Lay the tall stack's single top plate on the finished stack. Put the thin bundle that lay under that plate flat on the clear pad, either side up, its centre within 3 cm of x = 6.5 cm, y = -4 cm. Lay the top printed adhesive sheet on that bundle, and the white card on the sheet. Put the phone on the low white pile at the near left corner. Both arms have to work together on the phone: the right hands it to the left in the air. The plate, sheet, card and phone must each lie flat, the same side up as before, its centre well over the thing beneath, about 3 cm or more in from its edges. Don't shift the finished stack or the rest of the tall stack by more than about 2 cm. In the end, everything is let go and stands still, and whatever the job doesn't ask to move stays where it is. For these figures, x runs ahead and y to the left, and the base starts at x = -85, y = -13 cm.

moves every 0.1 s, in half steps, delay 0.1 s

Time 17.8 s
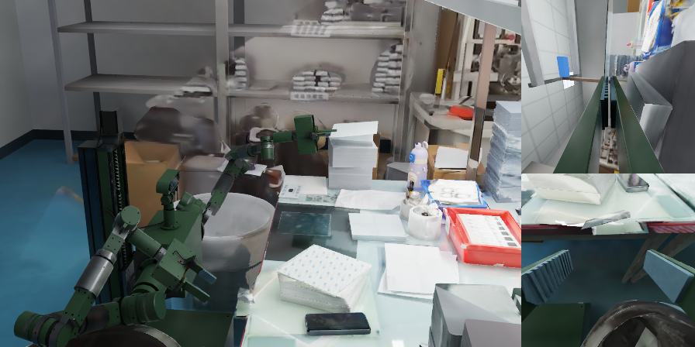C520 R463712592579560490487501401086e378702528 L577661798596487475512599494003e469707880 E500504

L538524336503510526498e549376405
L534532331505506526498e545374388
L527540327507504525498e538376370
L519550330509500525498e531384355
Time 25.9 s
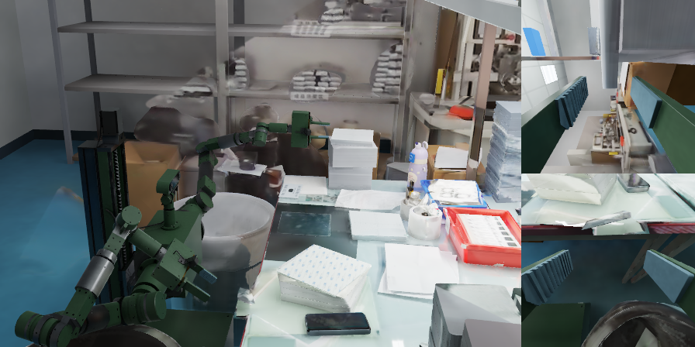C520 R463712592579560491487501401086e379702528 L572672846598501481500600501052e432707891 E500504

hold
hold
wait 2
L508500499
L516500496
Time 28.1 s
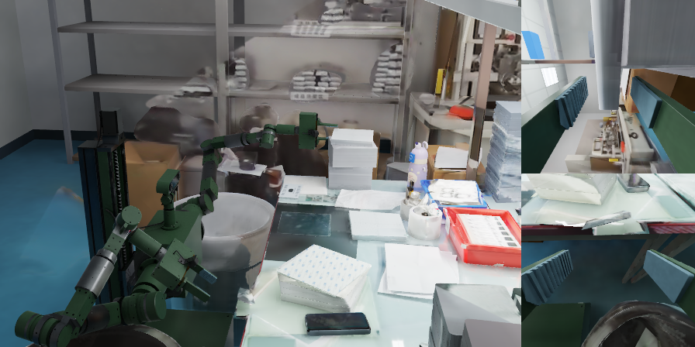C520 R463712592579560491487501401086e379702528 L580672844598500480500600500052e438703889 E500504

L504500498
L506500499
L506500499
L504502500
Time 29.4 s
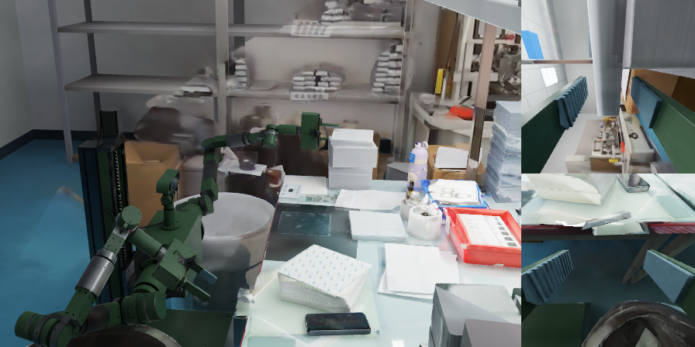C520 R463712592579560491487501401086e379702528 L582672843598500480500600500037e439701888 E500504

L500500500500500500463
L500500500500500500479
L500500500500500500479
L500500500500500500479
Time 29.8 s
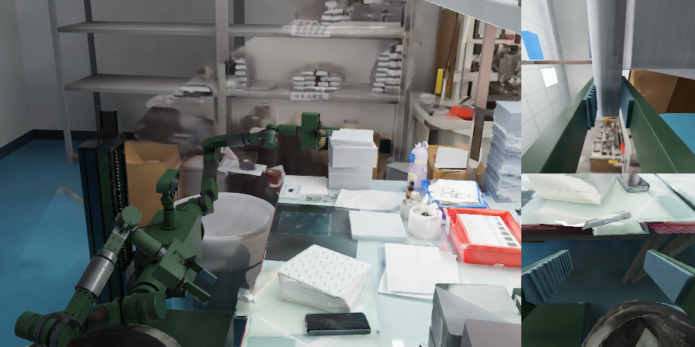C520 R463712592579560491487501401086e379702528 L582672843598500480500600500022e439702888 E500504

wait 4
L500488500499500494490
L500478500499500490490
L500476500499500488490
L500474498495500489490
L500482498495500493490
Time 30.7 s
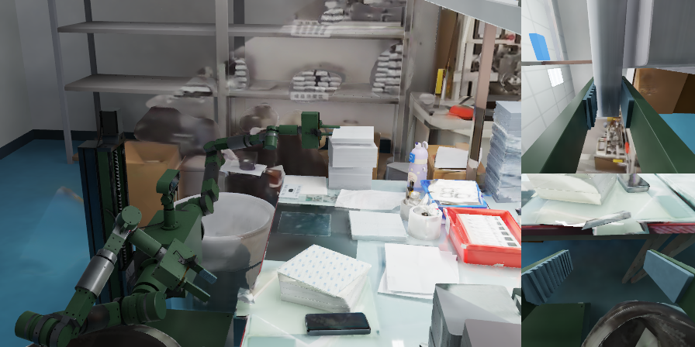C520 R463712592579560491487501401086e379702528 L583669843598493480507600500022e441706890 E500504

L500496500
hold
L498496498
L498496498
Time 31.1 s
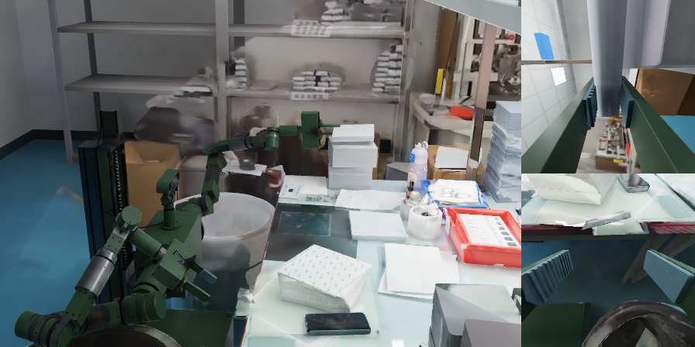C520 R463712592579560491487501401086e379702528 L583669843598492481508600500022e443708890 E500504

L498496500
hold
hold
hold
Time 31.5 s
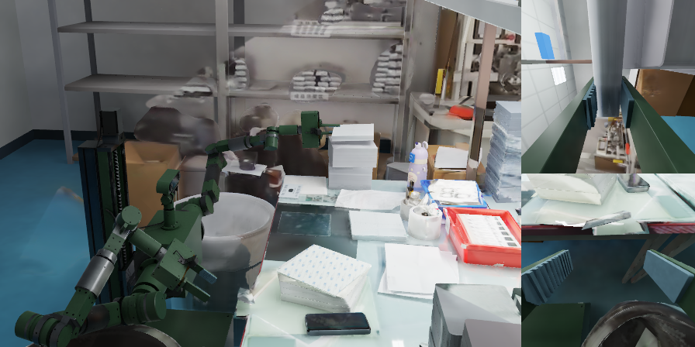C520 R463712592579560491487501401086e379702528 L583668843598492480508600499022e442707890 E500504

hold
L495492493e496488497
L481470474496500502490e486464488
L459444445495498505490e477436475
L443426408493498507490e471410459
L430426368495498509490e471390441
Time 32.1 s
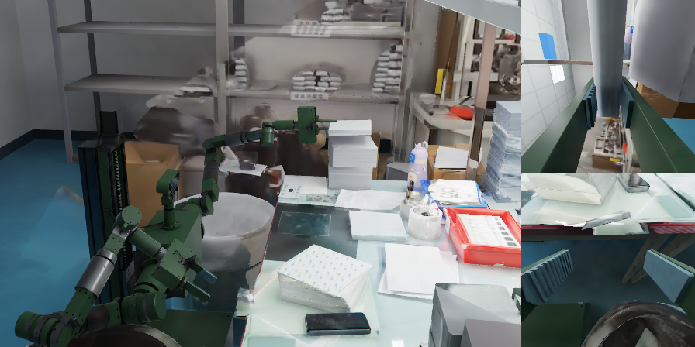C520 R463712592579560491487501401086e379702528 L575658832598495482504600494022e439695884 E500504

L422444324495500513490e472376421
L418476286500502516490e480370398
L413518261502502520490e489372378
L412566255507500523490e500380363
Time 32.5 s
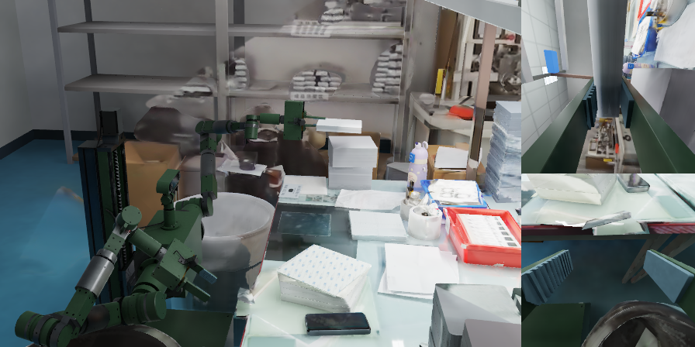C520 R463712592579560491487501401086e379702528 L557652790598505481493599490022e435671864 E500504

L411610265511500525490e510394352
L410642291513498525490e516412351
L411658329515496522490e523432354
L418656371517496520490e524450368
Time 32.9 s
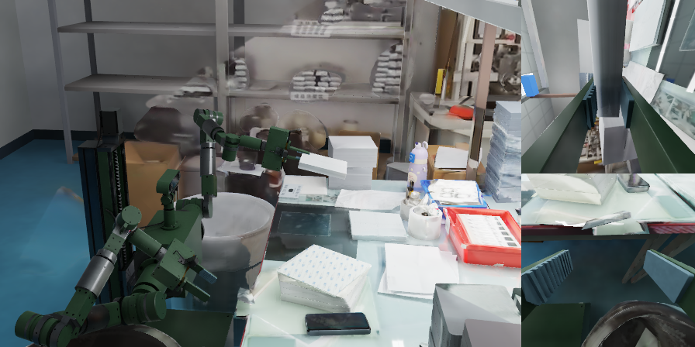C520 R463712592579560491487501401086e379702528 L537679745596524483475597497022e437652836 E500504

L431636412516496516490e523468388
L447604444513496510490e518480415
L468560472509498505490e510490448
L489522491e504496481
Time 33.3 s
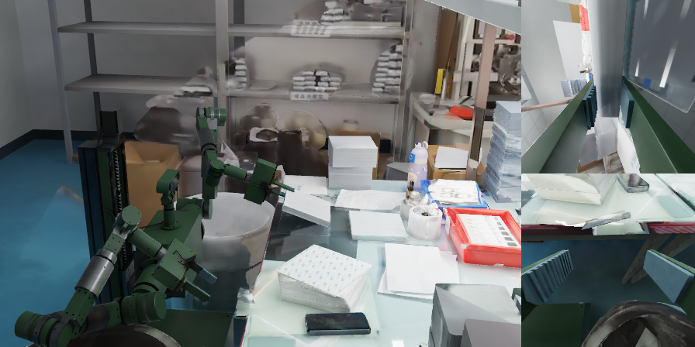C520 R463712592579560490487501401086e379702528 L525701732593534487467594506022e440646818 E500504

hold
L502498504
L502498502
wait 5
L500504500
L502506500
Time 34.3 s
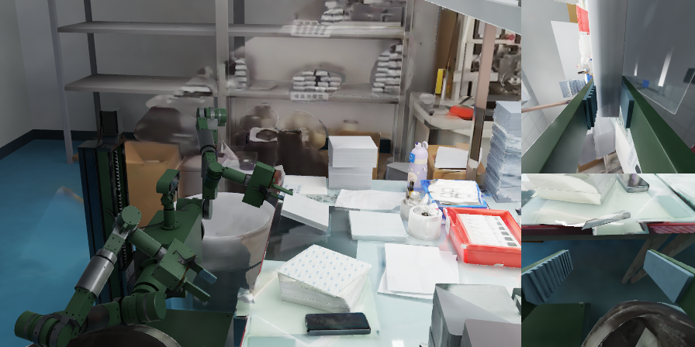C520 R463712592579560490487501401086e379702528 L525701732593534488467594506022e441646816 E500504

L502508500
L502508500
L502508500
L500506500
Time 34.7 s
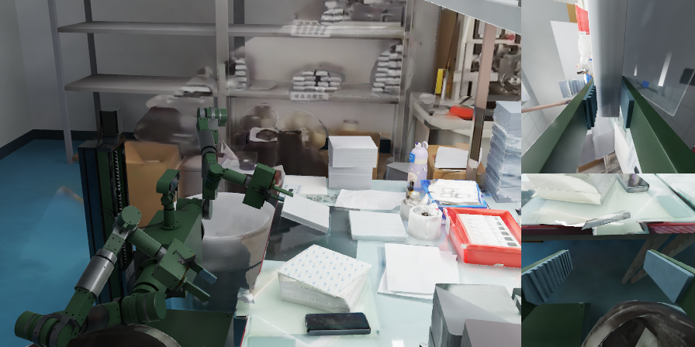C520 R463712592579560490487501401086e379702528 L526703732593534488467594506022e441646815 E500504

L500504500
L502504500
L502506500
L500506500
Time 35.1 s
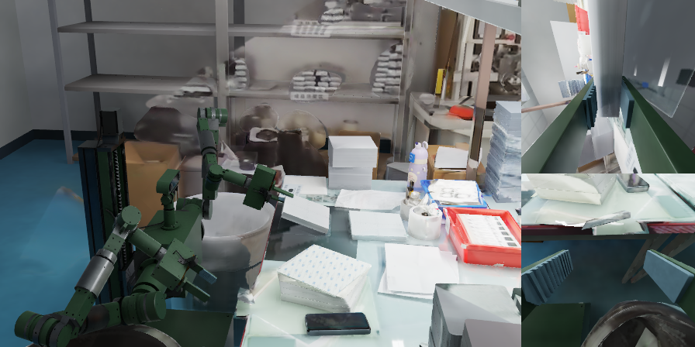C520 R463712592579560490487501401086e379702528 L526704732593534488467594506022e442646815 E500504

L500506500
L502504500
L502504500
L500504500
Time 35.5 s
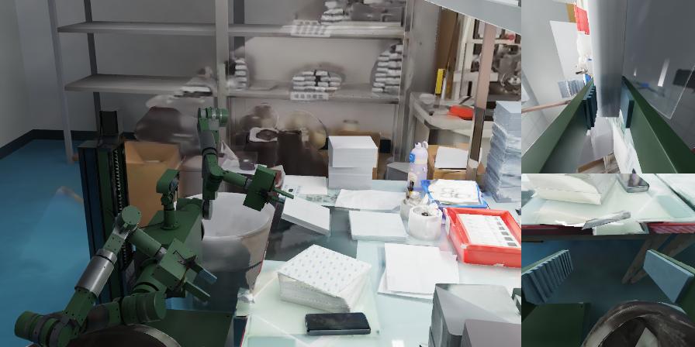C520 R463712592579560490487501401086e379702528 L526705732593534488467594506022e442646814 E500504

L500506500
L502506500e514502502
L502506500e514502502
L500504500
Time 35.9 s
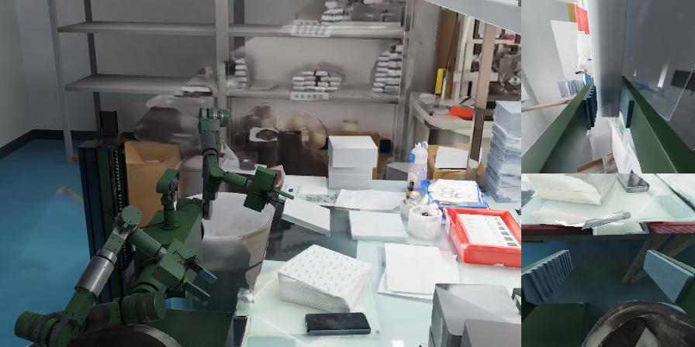C520 R463712592579560490487501401086e379702528 L526705731594533488467594504022e443646814 E500504

hold
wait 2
L500506500503500510540
L498512500502500520540
L498514500501500522540
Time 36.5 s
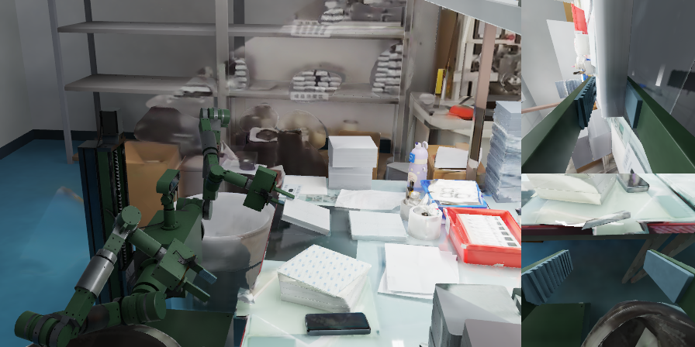C520 R463712592579560490487501401086e379702528 L526706731591540488461592506051e445646815 E500504

L498512500503500522535
L498512498503500522518
L496514499501500522500
L490508501499500512500
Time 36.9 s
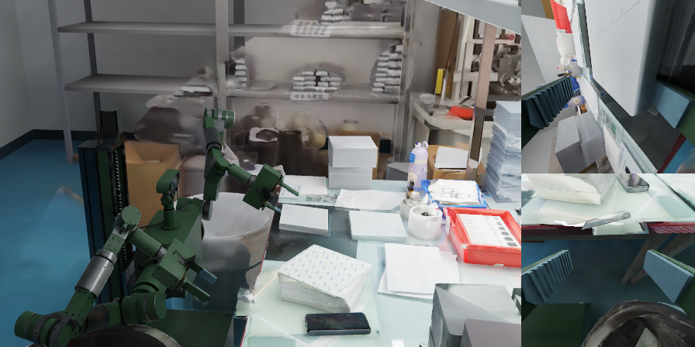C520 R463712592579560490487501401086e379702528 L525709731583554489447584508087e448647818 E500504

L484502504
L488500501
L488498501
L486500504
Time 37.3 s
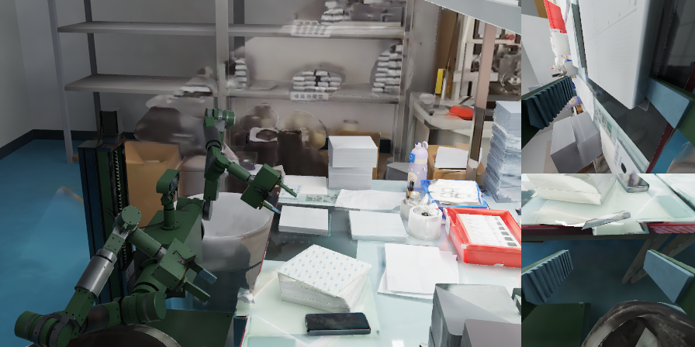C520 R463712592579560490487501401086e379702528 L523709732583555489446584507087e448648819 E500504

L488500503
L490494501
L488488501
L490484501
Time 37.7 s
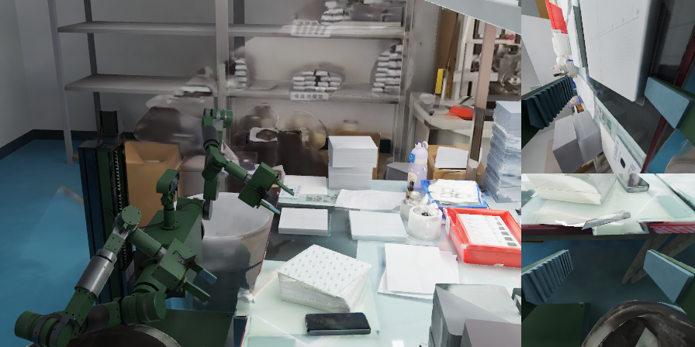C520 R463712592579560490487501401086e379702528 L521707732583554489446584508087e446648820 E500504

L494482501
L496480500
L496480499
L498490498
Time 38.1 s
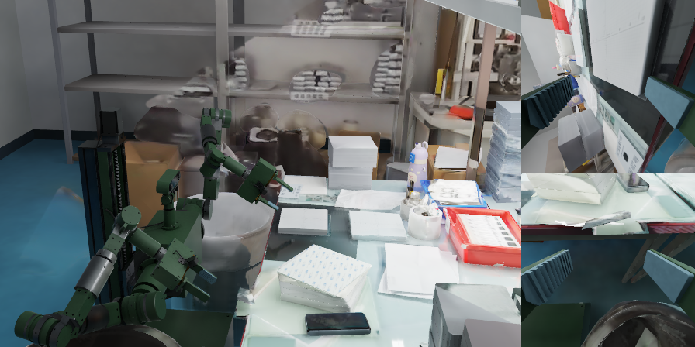C520 R463712592579560490487501401086e379702528 L520703732583554489446584507087e445648820 E500504

hold
hold
hold
L503500506500500504500e509504507
L510496519497498512500e533512524
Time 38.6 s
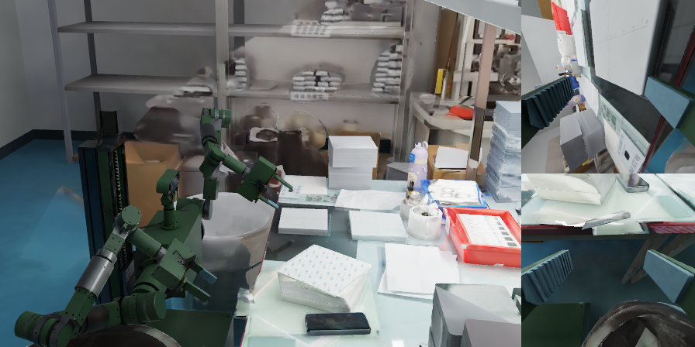C520 R463712592579560490487501401086e379702528 L520702733583555489446584508087e448649823 E500504

L519492538495496525500e566528548
L528496561493496539500e591548569
L532506583490500552500e605568586
L533518603489504560500e609590598
